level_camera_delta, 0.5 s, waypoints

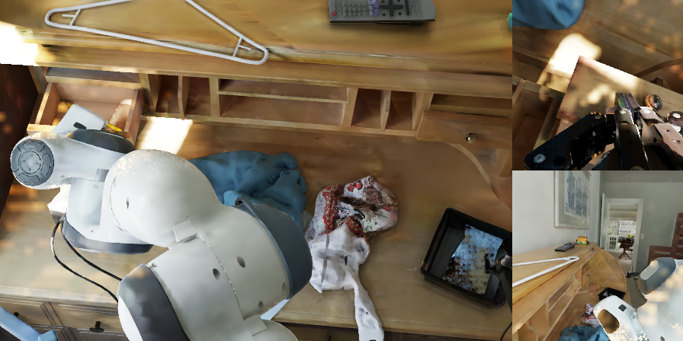R -302 1125 789, 7 80 60, -95 23 -20, 0. Camera 1352, 0 83 56, 100 0 0

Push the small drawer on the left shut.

R502505574500501502499
